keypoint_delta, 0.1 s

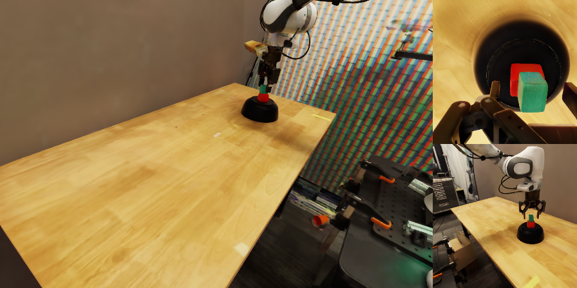R 234 274 908, 0 100 0, -24 0 97, 67. Camera 394, 6 53 84, 99 -11 0

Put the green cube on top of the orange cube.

R500462500504499485497500515
